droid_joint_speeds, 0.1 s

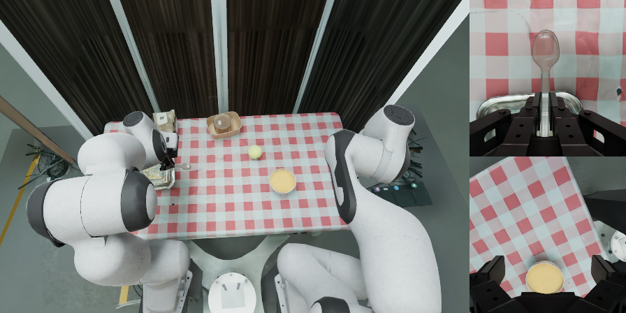R joints -12 -41 -8 -153 -4 112 49, 314 -365 323, 2 1 -100, -94 35 -2, 85. L joints 8 -4 -1 -153 -18 147 63, 414 279 132, 2 -16 -99, -100 -7 -1, 8. Camera -95 -7 1160, 47 2 -88, 4 -100 0

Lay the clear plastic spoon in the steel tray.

[0.00, 0.00, 0.00, 0.00, 0.00, 0.00, 0.00, 0.00, 0.17, 0.14, 0.21, 0.14, -0.14, -0.10, 0.39, 0.99]
